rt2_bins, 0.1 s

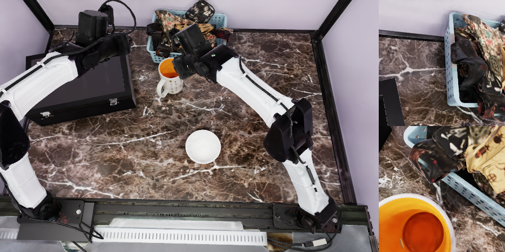R 482 1 139, 53 37 -77, 57 -82 0, 33. L 537 192 176, 74 -25 -63, -6 -95 30, 31. Camera -6 -36 824, 36 1 -93, 3 -100 0

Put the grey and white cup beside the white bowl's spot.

0 130 129 121 128 129 128 170 128 128 128 128 128 128 173
